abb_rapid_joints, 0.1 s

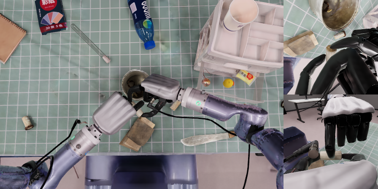R joints 61 -91 -4 -49 -116 57 82, 378 1 153, -65 67 -35, 72 70 1, 49, tips 0 90 125, -12 130 146, -13 78 80, -33 85 79, -50 86 72. L joints -71 -91 16 -98 62 85 29, 374 9 152, 3 -59 -81, 62 -63 47, 20, tips 13 95 115, 35 116 141, 29 86 80, 43 86 70, 61 88 61. Camera 347 -27 801, 11 2 -99, 3 -100 -2
T_ROB_R: MoveAbsJ [61.1,-91.3,-4.4,-48.7,-116.5,57.2,82.2], vmax, fine, tool0;
T_ROB_R: g_MoveTo 48.6;
T_ROB_R: Set_thumb [-0.1,90.4,125.5];
T_ROB_R: Set_index [-11.8,130.2,146.4];
T_ROB_R: Set_middle [-13.2,78.0,79.7];
T_ROB_R: Set_ring [-33.0,84.6,79.0];
T_ROB_R: Set_little [-49.7,86.3,71.8];
T_ROB_L: MoveAbsJ [-70.5,-90.5,15.9,-97.8,62.5,84.7,28.9], vmax, fine, tool0;
T_ROB_L: g_MoveTo 19.8;
T_ROB_L: Set_thumb [12.8,95.1,114.9];
T_ROB_L: Set_index [35.0,115.6,141.0];
T_ROB_L: Set_middle [28.9,86.4,80.0];
T_ROB_L: Set_ring [43.3,85.7,69.9];
T_ROB_L: Set_little [61.4,87.7,60.6];

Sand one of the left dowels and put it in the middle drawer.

T_ROB_R: MoveAbsJ [61.1,-91.3,-4.4,-48.7,-116.5,57.3,82.3], vmax, fine, tool0;
T_ROB_R: g_MoveTo 0.0;
T_ROB_L: MoveAbsJ [-70.6,-90.2,16.0,-98.0,62.5,84.5,28.4], vmax, fine, tool0;
T_ROB_L: g_MoveTo 42.5;
T_ROB_L: Set_thumb [13.0,94.9,115.4];
T_ROB_L: Set_index [35.1,116.3,141.3];
